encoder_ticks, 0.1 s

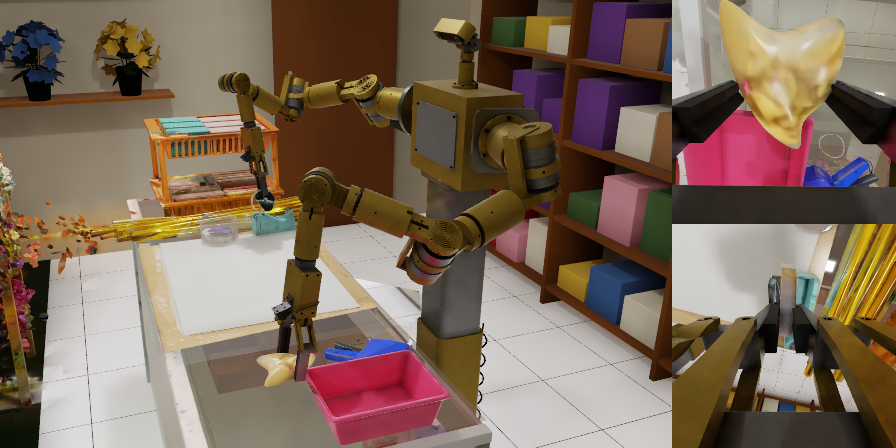R joints -40 21 71 -85 79 127 11, 396 -543 167, -14 9 -99, 19 -98 -11, 12. L joints 15 59 -43 -54 -52 103 -32, 611 502 115, 16 2 -99, 9 -100 0, 82. Camera 945 1675 872, -33 -88 -34, -94 35 0
1597,2283,2856,1077,2949,3495,2172,12,2213,2717,1559,1429,1462,3216,1689,82

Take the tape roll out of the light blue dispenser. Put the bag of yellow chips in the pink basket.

1621,2339,2837,1020,2970,3472,2177,0,2304,2632,1494,1211,1437,3294,1611,80
